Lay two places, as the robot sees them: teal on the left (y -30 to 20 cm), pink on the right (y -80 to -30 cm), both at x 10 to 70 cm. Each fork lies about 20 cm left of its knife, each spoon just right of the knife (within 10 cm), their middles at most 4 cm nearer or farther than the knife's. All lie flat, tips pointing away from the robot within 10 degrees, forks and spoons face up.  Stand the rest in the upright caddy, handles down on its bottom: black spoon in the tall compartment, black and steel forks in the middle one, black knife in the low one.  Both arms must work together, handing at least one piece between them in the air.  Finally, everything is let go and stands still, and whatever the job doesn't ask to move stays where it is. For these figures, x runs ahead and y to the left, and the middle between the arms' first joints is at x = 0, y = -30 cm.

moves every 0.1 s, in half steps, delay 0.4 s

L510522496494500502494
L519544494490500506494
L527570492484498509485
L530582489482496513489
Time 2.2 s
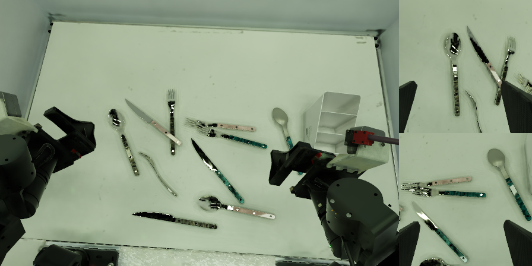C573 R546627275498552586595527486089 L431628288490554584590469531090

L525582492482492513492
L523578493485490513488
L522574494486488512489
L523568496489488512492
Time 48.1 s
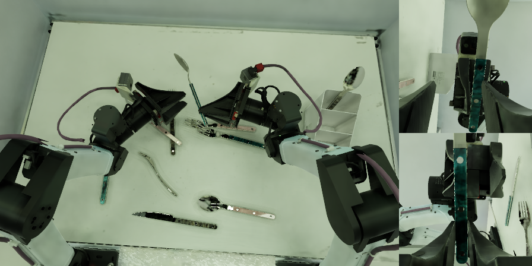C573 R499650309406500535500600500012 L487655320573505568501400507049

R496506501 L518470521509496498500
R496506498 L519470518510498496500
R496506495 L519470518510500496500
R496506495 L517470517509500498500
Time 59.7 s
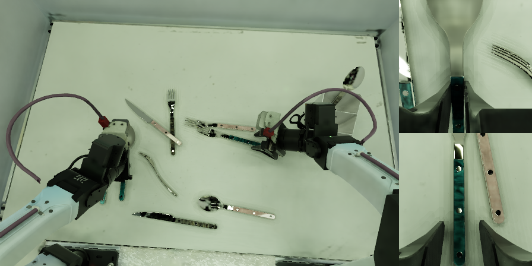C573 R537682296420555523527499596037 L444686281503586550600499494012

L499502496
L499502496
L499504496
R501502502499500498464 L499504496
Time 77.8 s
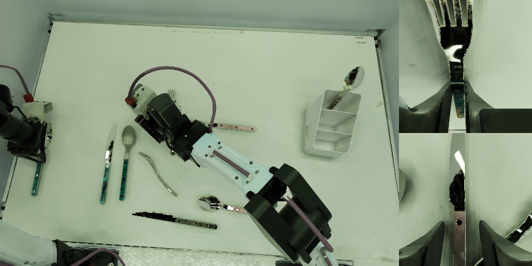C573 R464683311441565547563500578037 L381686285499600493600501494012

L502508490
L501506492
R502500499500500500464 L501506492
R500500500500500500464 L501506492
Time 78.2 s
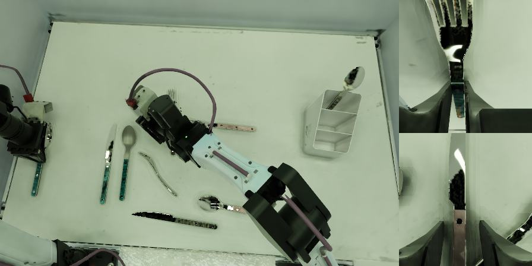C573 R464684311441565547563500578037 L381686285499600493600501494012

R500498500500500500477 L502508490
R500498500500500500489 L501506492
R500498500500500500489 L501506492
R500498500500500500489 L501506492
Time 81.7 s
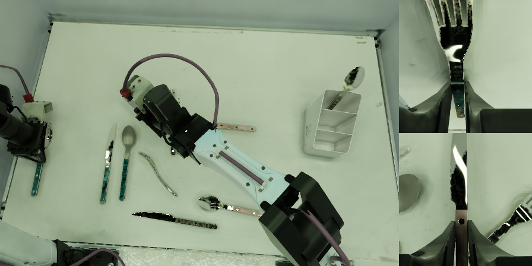C573 R464672311441565548563501578013 L381686285499600492600500494021

L503492503
R525500492503506500490 L503464503
R551500485503514500490 L503438503
R575492479504522502490 L522418507507498502500
R577454491511528509490 L540406518515498502500
R568420507520530517490 L555408521518498503500
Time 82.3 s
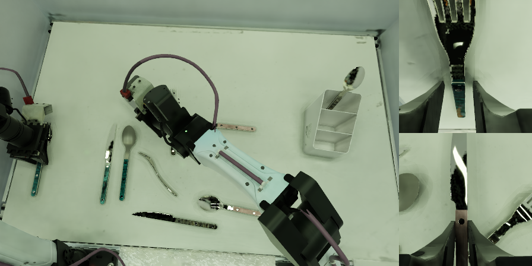C573 R464673311441566547563501578013 L381687284499600492600500494030

R571420514520532517490 L578432522521496500500
R575432516519534515490 L591462519521494497500
R580446512518534514490 L601484515522492494500
R559452512516526512490 L579496511517490493500
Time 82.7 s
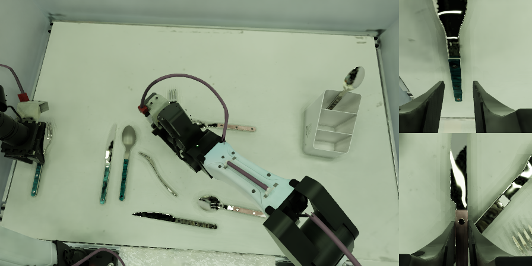C573 R476682302450572547569500573012 L383679284498600494600501494030

R557452511516526512490 L576496523522490494505
R559450512518526511490 L577494530527488495505
R573454505516530510490 L592494531531488496500
R559454512516524510490 L576492529527492497500
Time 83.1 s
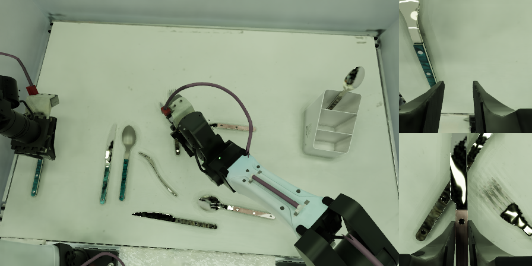C573 R489678300456570557578499562012 L396672285498600501600502492030

R560454514516526510490 L577490536529490496500
R565458510515528511490 L576494537529488496500
R578464501514530509490 L586496534530488495500
R563462505514526509490 L572494530526490496500
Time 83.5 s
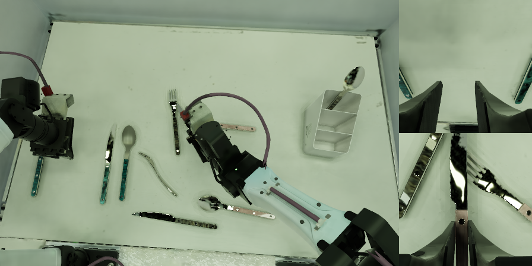C573 R500678297462568562585498553012 L407673286498600509600502493035

R562460510515526508490 L573490534529488496500
R565462507515526508490 L573490537530486498500
R579468499514530507490 L586492537533486498500
R565468504514526507490 L572490533527490497500
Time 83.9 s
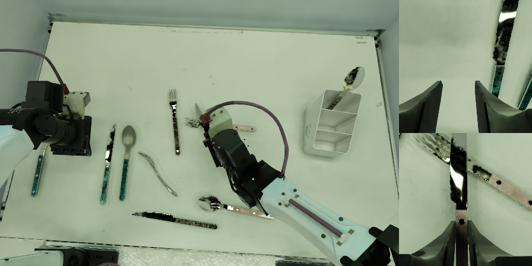C573 R510677294469567567590498543012 L420673288499598518600502494035

R563468505514526507490 L571488536529488496505
R566470503514526507490 L571486539531486496505
R584474495514530507490 L583488539534486497500
R568474502512526505490 L573488534530490498500
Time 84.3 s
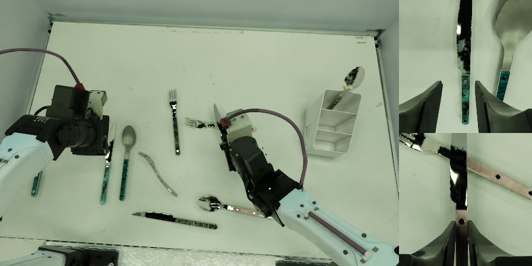C573 R521676292477566572595498532012 L431673289500596527600502495035

R566472503512526505490 L574486536530488495500
R568474502512526505490 L574488539531486496500
R584480493511530504490 L584490541533484495500
R570480497511524504490 L573494537529488496500
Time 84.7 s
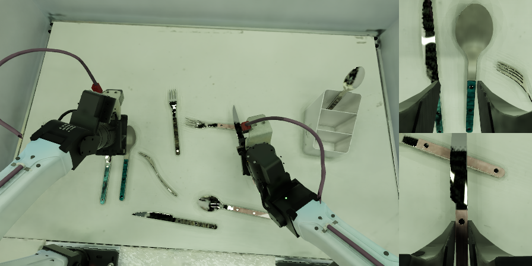C573 R532676289485564575598498521012 L443673291499594535600502496039

R561490500511524504490 L575494540527488495500
R557504498510522502490 L575490546530486495500
R560514495508524501490 L583484549533486495500
R547502502510518502490 L573478547530488492500
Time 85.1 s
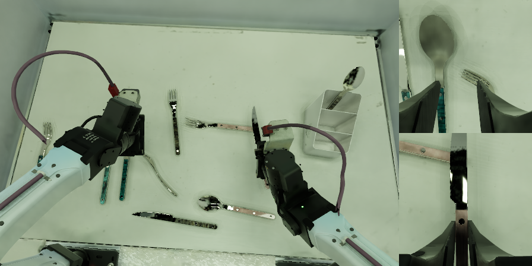C573 R542675287493563578600499510012 L454672293499589545600503497039

R528498513514512504490 L570472550529488491505
R514498519514508504490 L558472550529488491505
R509504519514506504490 L556474549527488492500
R510508518510504502490 L554478543525490492500
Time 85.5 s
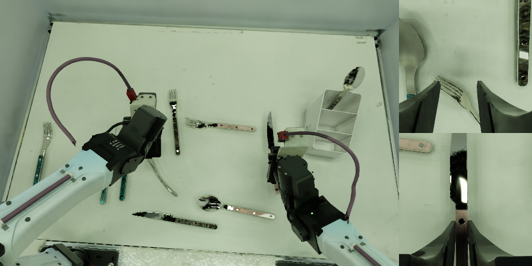C573 R551679284501563577600498500012 L463675293497586551600504498039

R509506516510504502490 L550478536522492491500
R507500517510504502490 L544476538519492491500
R503498519510502502490 L539476538519492491500
R502498517510502502490 L540476537519492491500
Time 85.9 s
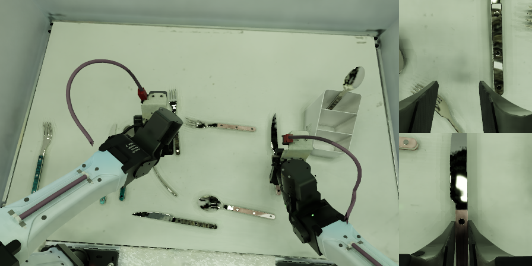C573 R553682283503562578600499498012 L470674296496582557600504501043

R503500516510502502490 L540478534519494491500
R503500516508502501490 L542478532517494493500
R503496513507502502490 L536478532517494493500
R505498509 L531478532517494493500
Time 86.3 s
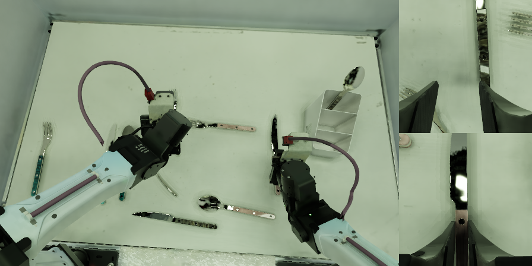C573 R554684284503562579600499497012 L473674297496580559600504502043

R505498506 L524478530515494492500
R505498506 L522480528515494492500
R505498506 L522480528512494492500
R505498506 L522480528512494492500
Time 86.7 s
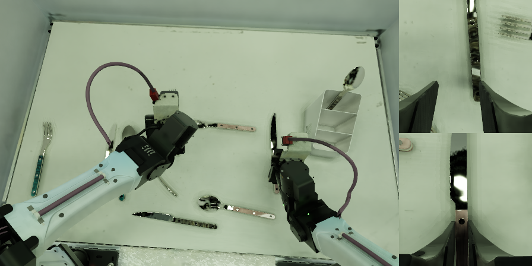C573 R553685285503560580600500497012 L476674297496579561600504502043

R505498506 L521482524512496492500
R504498505 L515488517509498495500
L507494508
hold
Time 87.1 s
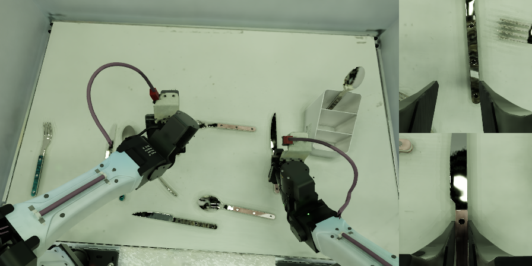C573 R553685285503559580600500496012 L476673299496578563600503503043

hold
hold
hold
R498498501502500499519
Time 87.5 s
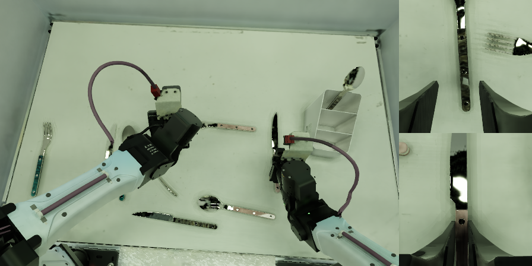C573 R554685285503559581600500495012 L479671301497575566600500504043

R500498500502500499519
R500498500502500499517
hold
hold
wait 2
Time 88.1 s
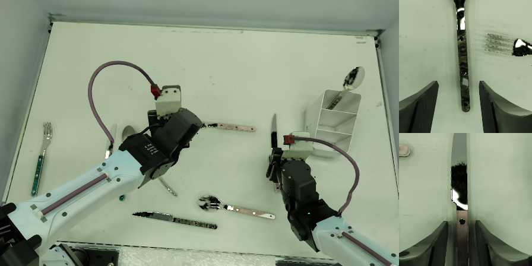C573 R554684286503558581600501495029 L479671301497575566600500505043

R502474499
R502446499
R497424487496494498500
R488410481496486498500
R482438468489470494500
R479474452479456489500
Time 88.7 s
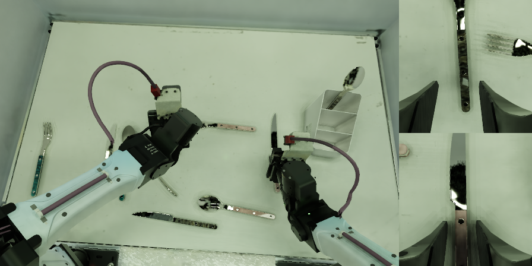C573 R554684285504558581600500495030 L479671301497575566600500505043

R474506440472446487500
R470512439472442487500
R468508440477440489505
R466504440478440490505
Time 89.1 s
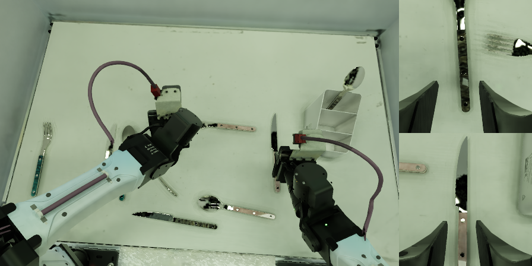C573 R554669284500554584600500501030 L479671301497575566600500505043

R464504438479438492505
R464504435479438492500
R464502435479438492500
R464498435481438493500
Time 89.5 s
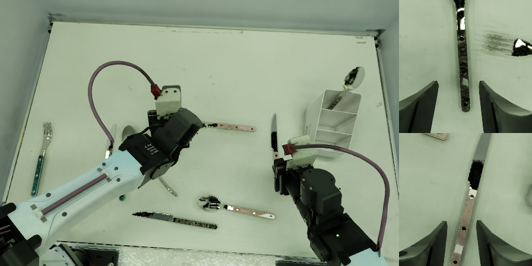C573 R551670277484562577597494525032 L479671301497575566600500505043

R464494438481438493500
R464490438482438495500
R463488437482438495505
R463488434483438496505
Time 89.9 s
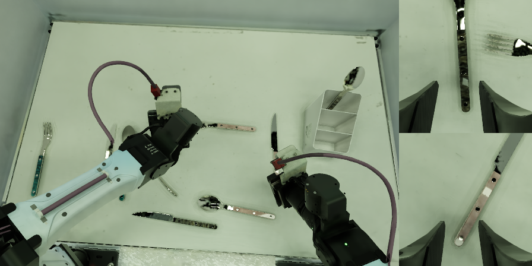C573 R548672268470569566586491549035 L479671301497575566600500505043

R463488431483438496505
R463488431482438497500
R467488444484452500500
R469488447484456500500
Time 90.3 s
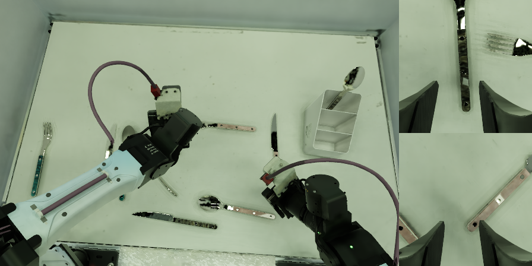C573 R545672261459575551570491570038 L479671301497575566600500505043

R472488450486460502500
R472488450484462500500
R474486459486468502500
R477486462487470503500
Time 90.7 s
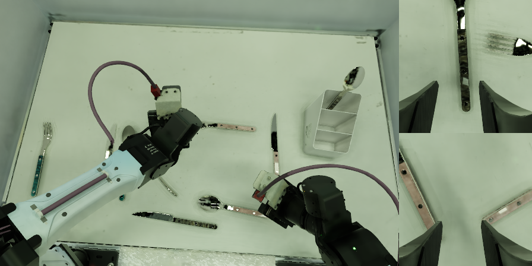C573 R542672255452579538552491585041 L479671301497575566600500504043

R478486463487472503500
R477486462487474503500
R477486462487474503500
R477486464486476505500
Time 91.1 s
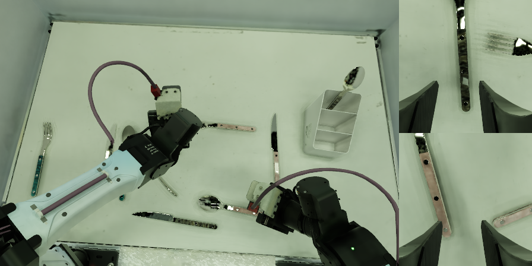C573 R540672251450582528539493592041 L479671301497575566600500504043

R482484471487482506500
R483484475488486508500
R483484478490490506500
R483484480491492508500
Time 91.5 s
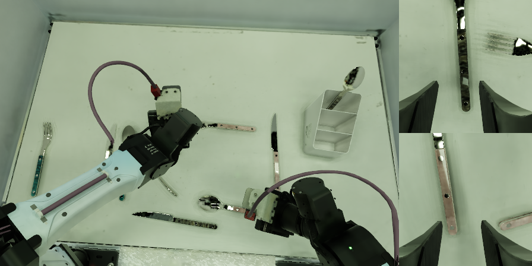C573 R539672248449583522530493595041 L479671301497575566600500504043

R484482482491494508500
R485482483491494508500
R487484485492494507500
R491492487494496505500
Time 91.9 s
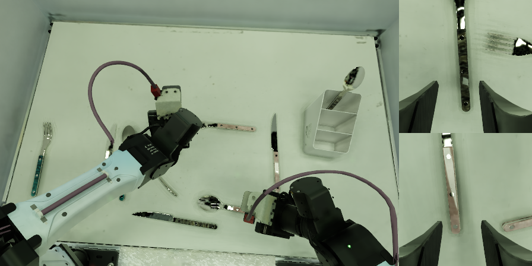C573 R539672247449584518526495596041 L479671301497575566600500504043

R495498488494498502500
R499500493
hold
hold
